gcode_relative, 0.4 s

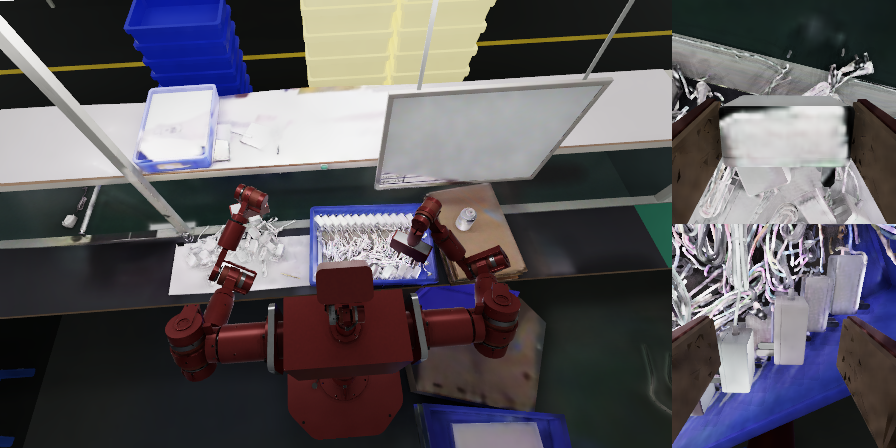R 339 -267 136, -1 1 -100, -57 -82 0, 50. L 579 334 118, 21 5 -98, 23 -97 -1, 52. Camera -169 23 1401, 47 -2 -88, -7 -100 -1

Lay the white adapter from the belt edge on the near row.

T1 G91 G1 X2.5 Y4.4 Z10.4 A0.0 B0.0 C0.0 S49.6
T2 G91 G1 X-3.6 Y-0.3 Z10.5 A0.0 B0.0 C0.0 S11.4
